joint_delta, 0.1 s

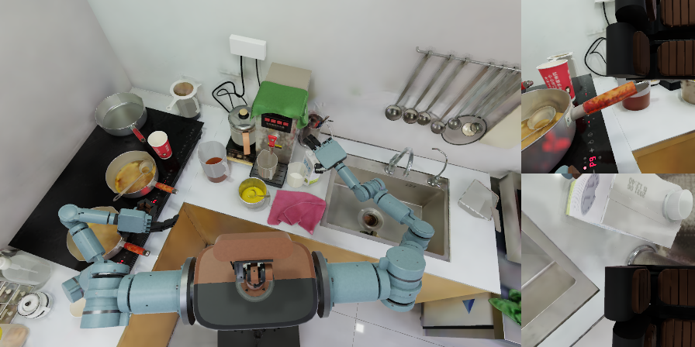R joints 144 -52 11 64 -105 -22 -27, 578 -312 197, 16 -16 -97, -99 -6 -16, 139, tips -79 -45 123, -123 -201 95, -98 -214 90, -14 -82 62, 5 -92 53. L joints -93 -52 -125 79 -103 -131 -17, 355 423 216, 92 2 -39, 2 -100 -1, 147, tips -81 47 121, -118 210 87, -92 222 82, -12 82 61, 8 92 53. Camera -99 -3 1329, 48 -3 -88, -5 -100 1

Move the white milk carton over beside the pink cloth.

R498485470460473463541485t501496499i506508507m505508508r500500499l500500499
